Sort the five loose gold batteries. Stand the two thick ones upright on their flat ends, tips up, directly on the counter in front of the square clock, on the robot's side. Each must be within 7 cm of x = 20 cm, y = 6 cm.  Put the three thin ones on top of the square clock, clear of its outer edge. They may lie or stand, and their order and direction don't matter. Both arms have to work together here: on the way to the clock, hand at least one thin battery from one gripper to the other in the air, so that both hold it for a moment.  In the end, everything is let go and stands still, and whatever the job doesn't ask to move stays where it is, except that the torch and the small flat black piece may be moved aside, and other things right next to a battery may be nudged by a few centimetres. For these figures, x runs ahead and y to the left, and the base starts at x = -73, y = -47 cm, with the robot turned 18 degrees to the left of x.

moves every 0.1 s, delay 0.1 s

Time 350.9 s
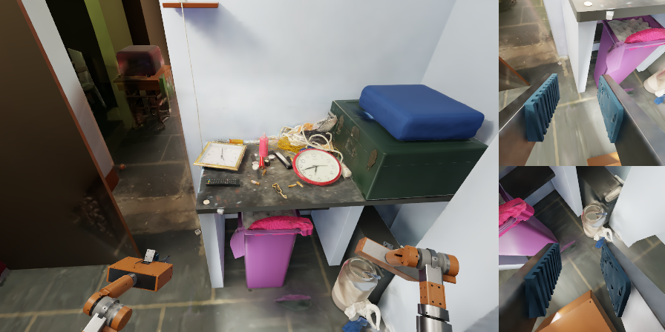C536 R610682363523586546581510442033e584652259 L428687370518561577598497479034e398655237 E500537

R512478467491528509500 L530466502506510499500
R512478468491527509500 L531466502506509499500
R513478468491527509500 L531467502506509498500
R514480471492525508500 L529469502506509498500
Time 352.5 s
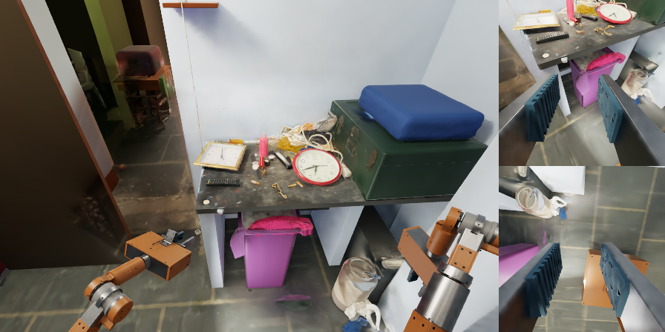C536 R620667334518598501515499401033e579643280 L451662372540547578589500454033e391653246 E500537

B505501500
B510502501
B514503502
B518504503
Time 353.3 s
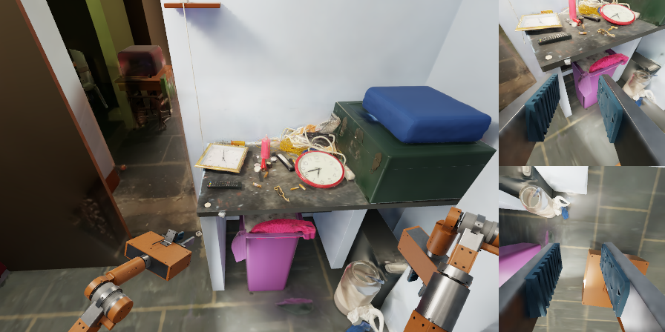C537 R618670335518598501515499401033e576646280 L449665372540547578589500454033e389656246 E500537

B519504503
B518504503
B518504503
B518505503
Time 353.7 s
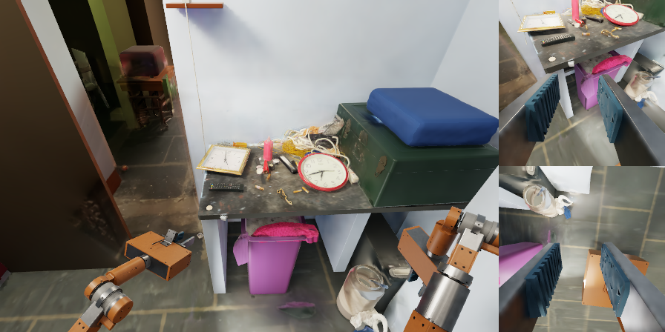C536 R619668335518598502515499401033e577644281 L450663373540547578589500454033e390654246 E500537

B519505504
B519505504
B519505503
B519505503
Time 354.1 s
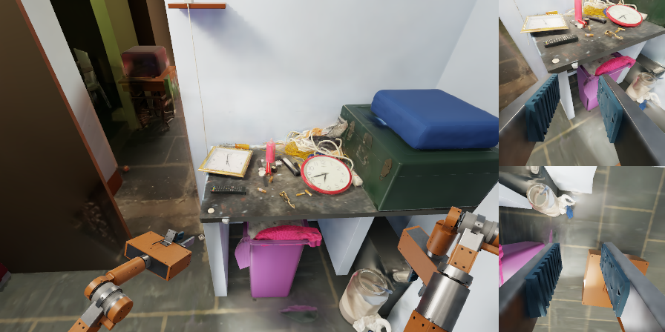C537 R620668335518598502516499401033e579644280 L450663372540547579589500455033e392654245 E500537

B518505503
B518505504
B518505504
B519504503
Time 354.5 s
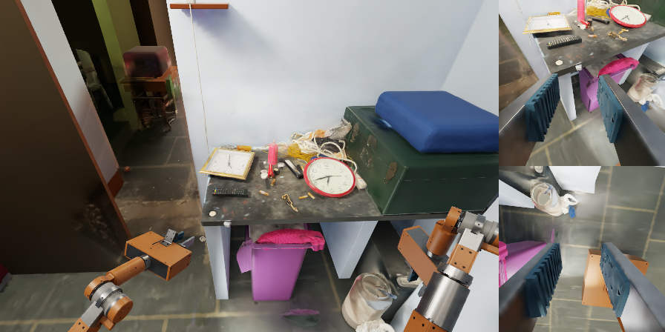C536 R617666337518598502517499402033e576643282 L447661371539547579590500456033e390652244 E500537

B519504503
B519504503
B519505503
B519505504
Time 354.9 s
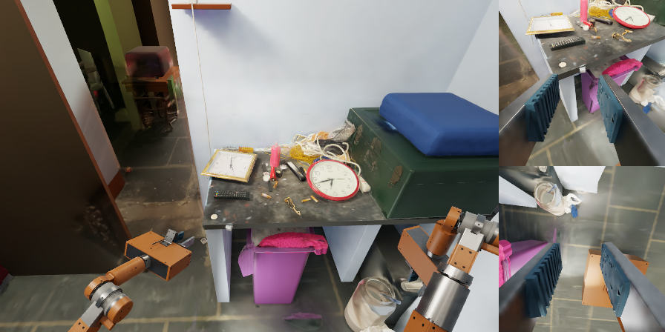C536 R618667334518598502515499401033e576644279 L448662372540547578589500454033e388654246 E500537

B519505504
B519505504
B518505503
B518505503
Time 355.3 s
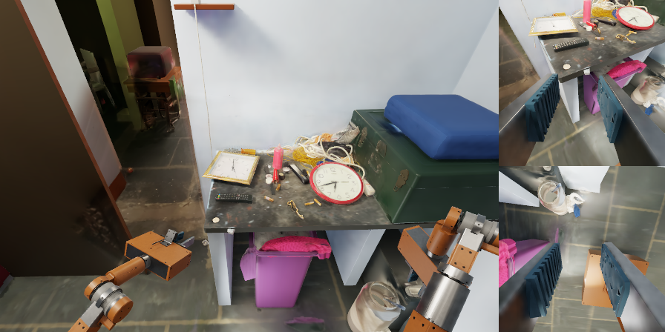C536 R621666333518598502516499401033e579643278 L451661370540547579589500455033e392653243 E500537

B518505503
B518504503
B519504504
B519504504
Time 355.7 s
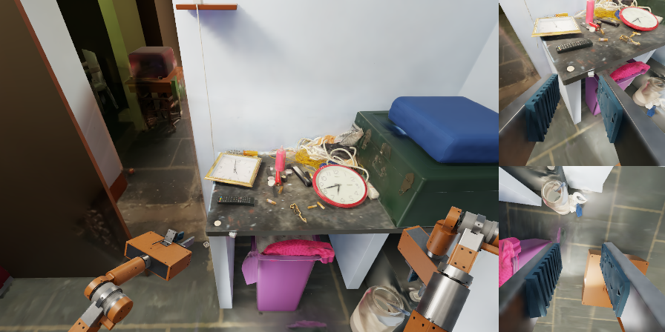C537 R619672338518598502515499401033e577649284 L449667376540547578589500454033e390659250 E500537

B519505504
B519505503
B519505503
B519505503
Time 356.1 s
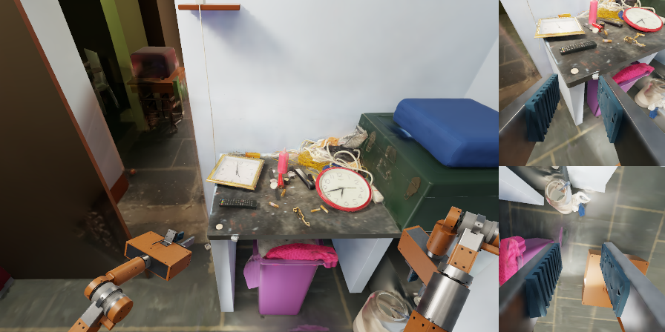C536 R619667336518598502516499401033e577644281 L449662373540547579589500455033e390653246 E500537

B518505503
B518505504
B518505504
B519504504
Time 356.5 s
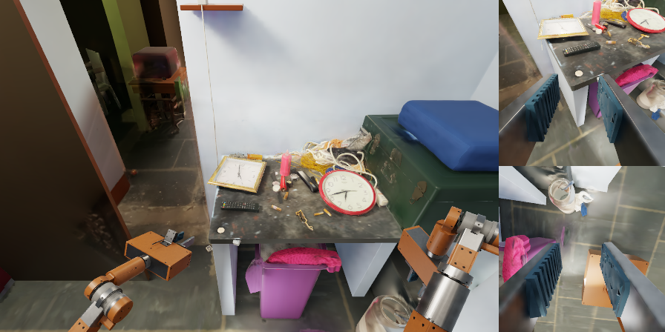C537 R619672335518598501515499401033e577649280 L450667373541547578589500454033e390658248 E500537

B519504503
B519504503
B519505503
B518505503
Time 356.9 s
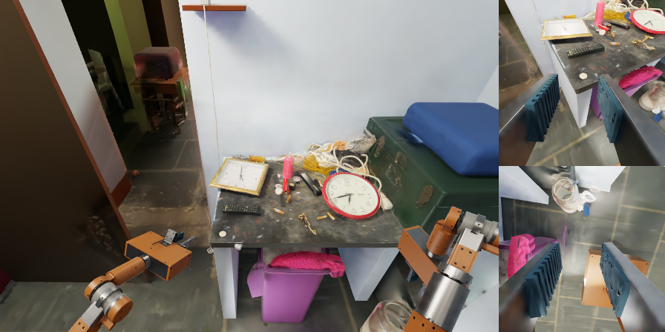C537 R620670335518598502517499401033e579647280 L450665370539547579589500455033e392657243 E500537

B518505503
B518505504
B519504504
B519504504
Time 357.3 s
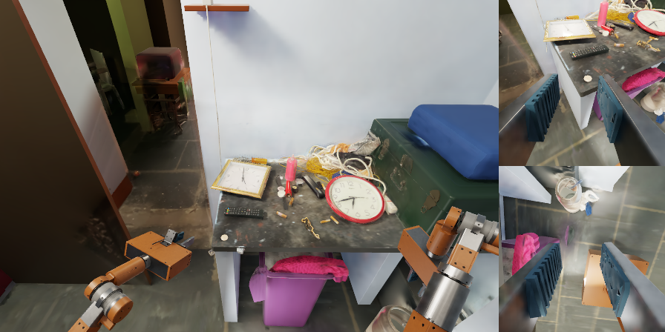C536 R619669334518598502516499401033e577645279 L449664371540547578589500454033e390655245 E500537

B519504504
B519505503
B519505503
B519505503
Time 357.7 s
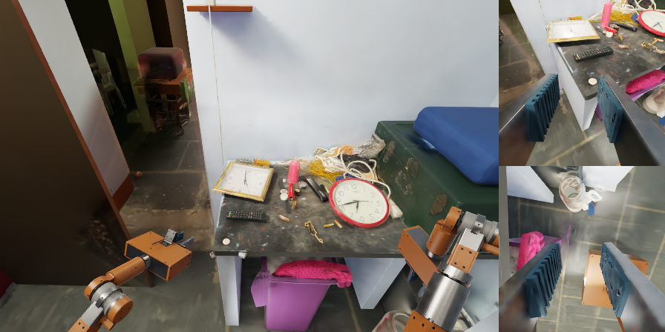C537 R620669333518598502515499401033e578646279 L450664371540547578589500454033e391656245 E500537

B519505504
B518505504
B518505503
B518504503
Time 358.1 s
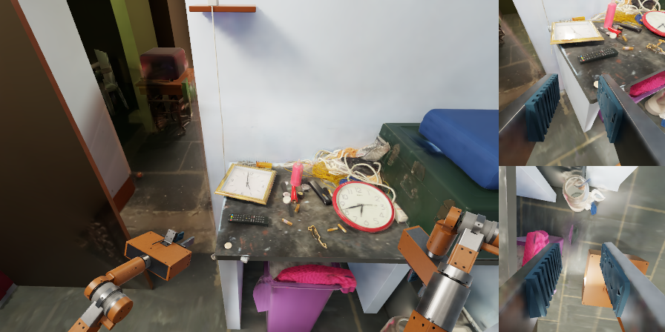C536 R619665337518598502517499401033e578641282 L450660373539547579589500455033e391651246 E500537

B519504503
B519504504
B519505504
B519505503
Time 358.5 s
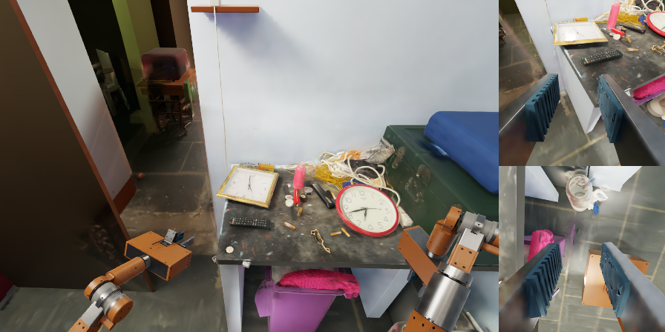C537 R621670335518598502516499401033e579646281 L451665372540547579589500455033e392656245 E500537

B518505503
B518505503
B518504503
B519504504
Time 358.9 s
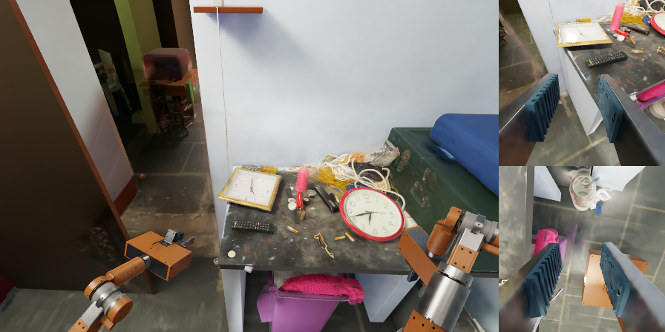C537 R618671333518598501515499401033e576647279 L449666372541547578589500454033e388657246 E500537

B519504504
B519505503
B519505503
B519505503
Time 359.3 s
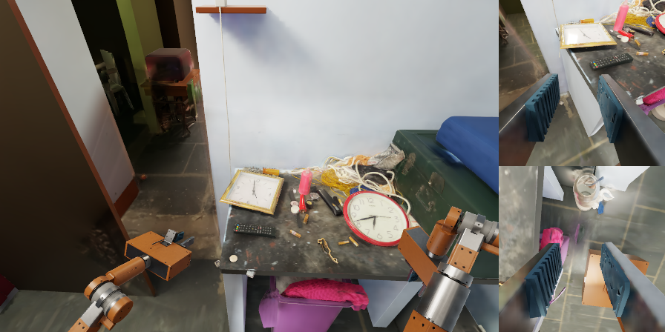C537 R619666333518598502516499401033e578643278 L450661370540547579589500454033e391652243 E500537

B519505504
B519505504
B518505504
B518504503
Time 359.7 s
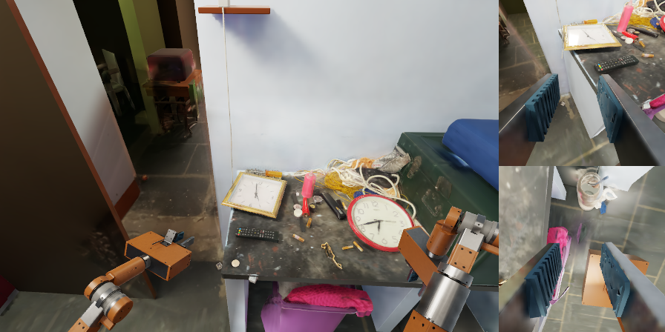C537 R618668334518598502516499401033e577645280 L449663372540547578589500454033e389655246 E500537

B518504503
B519504503
B519505504
B519505504
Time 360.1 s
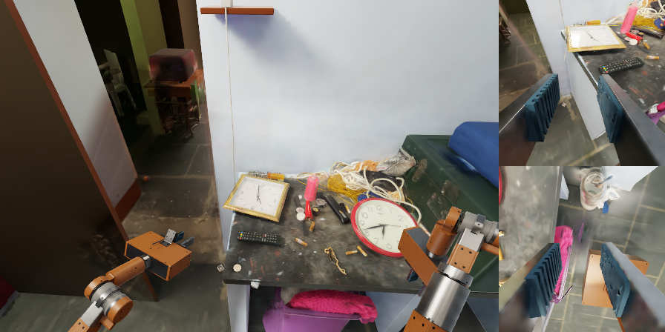C537 R621671331518598501515499401033e579647277 L452666370541547578589500454033e391657244 E500537

B519505503
B519504503
B518504503
B518504504
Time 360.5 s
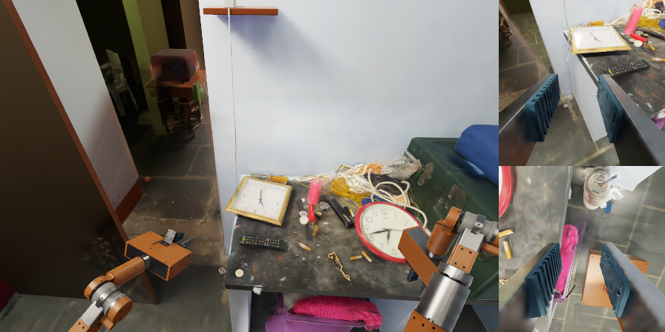C537 R624669338518598502516499401033e582645283 L454664375540547579589500455033e395655249 E500537

B518505504
B519505504
B519505503
B519505503
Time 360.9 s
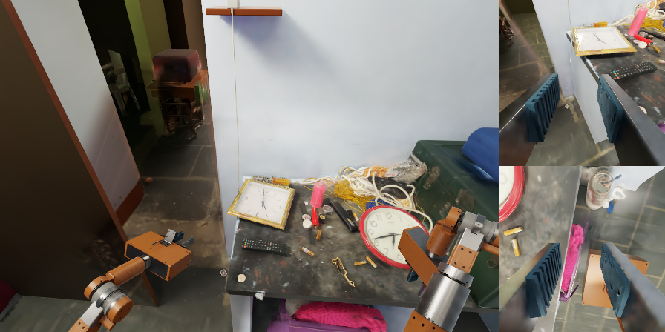C538 R623671330518598501514499401033e580647276 L453666369541547578588500453033e393657244 E500537

B519504503
B519504503
B519504503
B519505504
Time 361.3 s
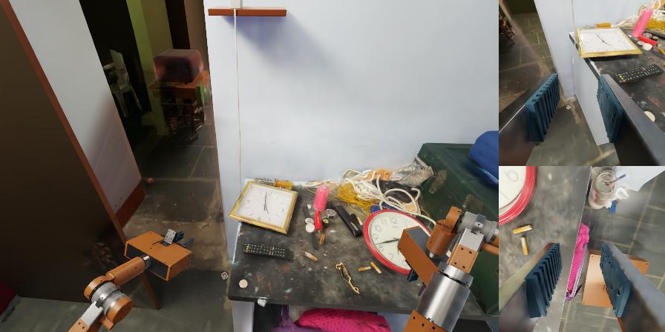C537 R620671333518598502515499401033e578647278 L451666371540547578589500454033e391657244 E500537

B518505504
B518505504
B518505503
B519504503
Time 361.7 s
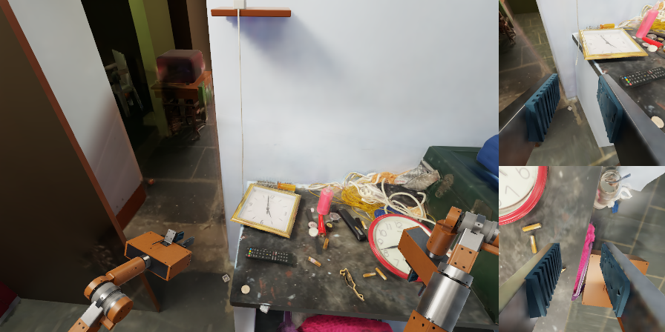C537 R621668335518598502515499401033e580644281 L452663373540547578589500454033e392654247 E500537

B519504503
B519504504
B519505504
B519505504
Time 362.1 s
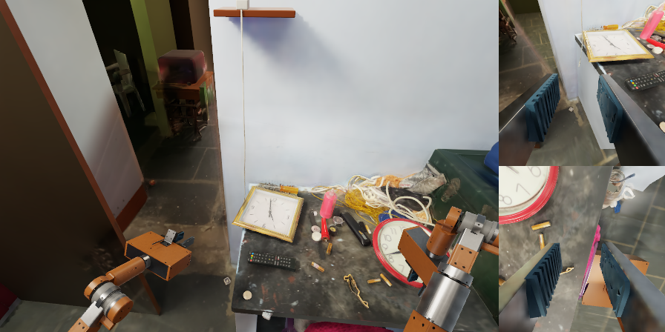C537 R618664337518598502516499401033e577640282 L449659374540547579589500454033e390650247 E500537

B519505503
B519505503
B519504503
B518504503
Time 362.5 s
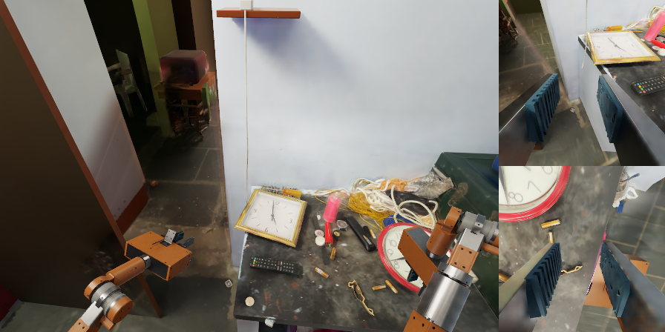C536 R620665338518598502517499401033e579641283 L451660374539547579589500455033e392651247 E500537

B518504504
B518504504
B519505504
B519505503
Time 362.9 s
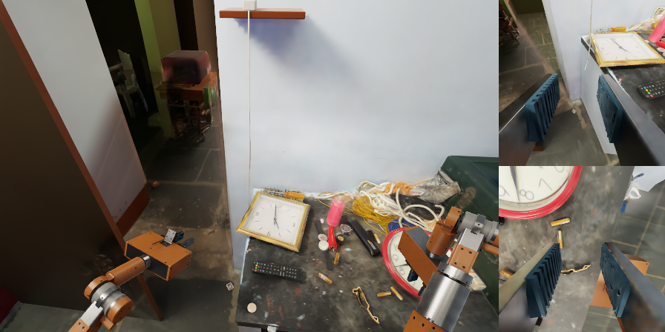C536 R619666335518598501515499401033e576643281 L449661373541547578589500454033e389653248 E500537

B519505503
B519505503
B519504503
B519504504
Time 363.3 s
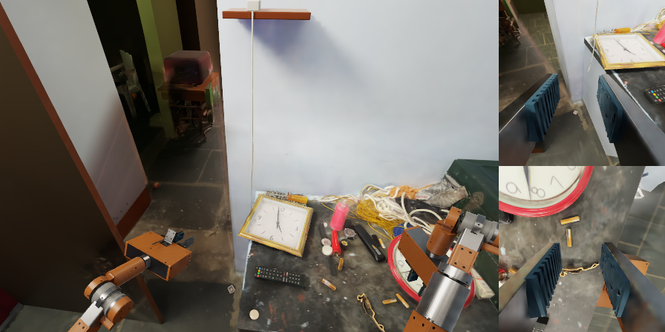C537 R615668328518598501514499401033e572644274 L446662368541547578588500453033e384654243 E500537

B519504504
B514503502
B509502502
B505501502
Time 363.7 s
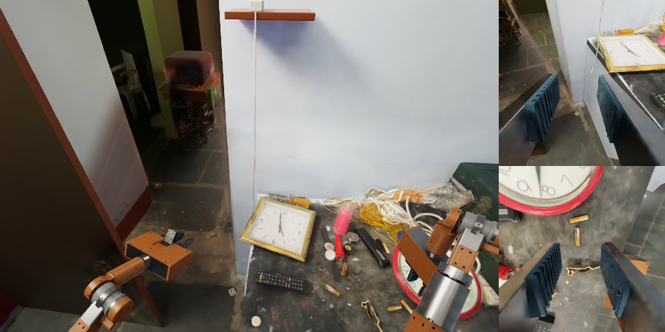C537 R620668335518598502515499401033e578644281 L450663373540547578589500454033e391654247 E500537

hold
B502501506
hold
hold
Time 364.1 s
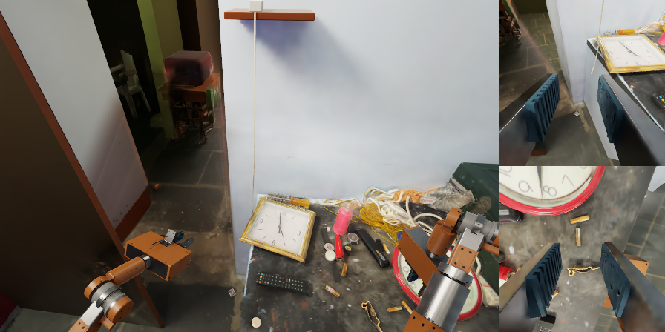C536 R617669339518598502515499401033e575645284 L447664376540547578589500454033e388655250 E500537

hold
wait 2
R500508500e500508499 L500507500e502507500
R500515500e500515499 L500514500e502514500
R500517500e499518499 L500518500e500518501
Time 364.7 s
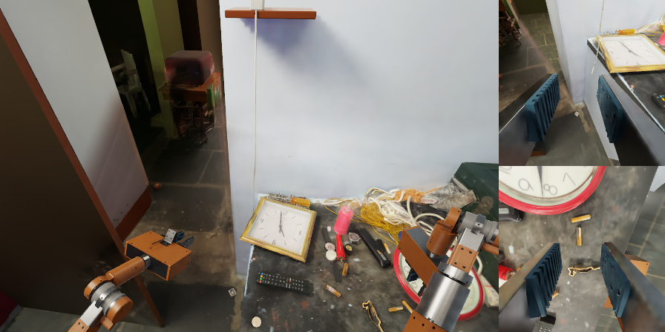C537 R622671333518598502516499401033e580647279 L452665370540547579589500454033e393657244 E500537

R500517500e499518500 L500518500e500518501
R500518500e500518499 L500518500e500518501
R500518500e500518499 L500518500e500517501
R500517500e500517499 L500517500e500517501
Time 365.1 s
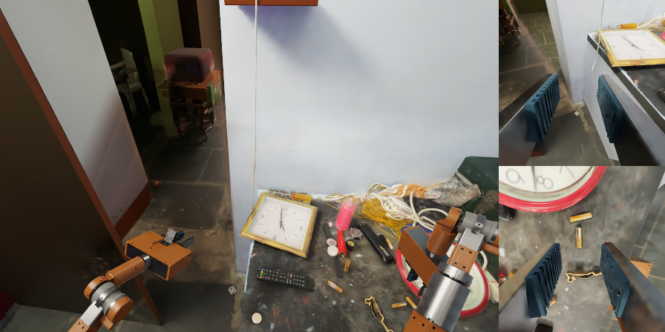C537 R620668335518598502517499401033e578645280 L450663371540547579589500455033e392654244 E500537

R500511500e500512499 L500511500e501511501
R500506501e499506499 L500506500e501506501
R500503500e499504500 L500503500e500504501
R500503500e499505500 L500503500e500505502
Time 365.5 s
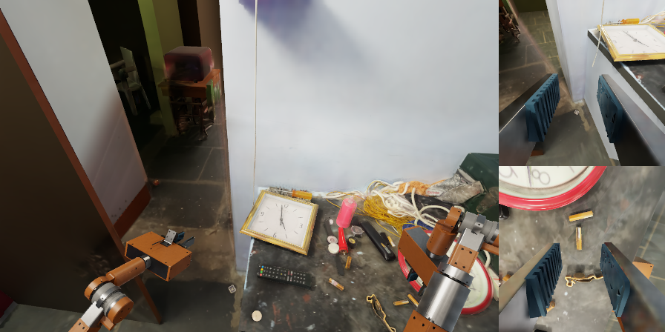C537 R620671331518598502515499401033e578647277 L451666369541547578589500454033e391657243 E500537

R500503500e500505501 L500503500e500506502
R500503500e500504499 L500503500e500504501
R500503500e499504499 L500502500e500503501
R500503500e499504500 L500503500e500504502
